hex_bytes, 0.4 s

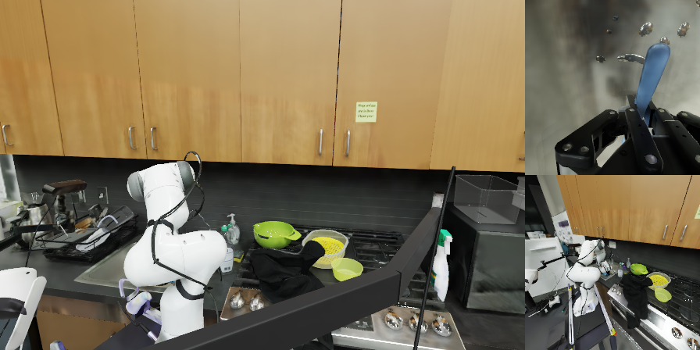R -396 840 1236, 7 97 25, -96 0 27, 15. Camera 861, 0 22 98, 100 0 0

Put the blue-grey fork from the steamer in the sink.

80680180F800800800FFF
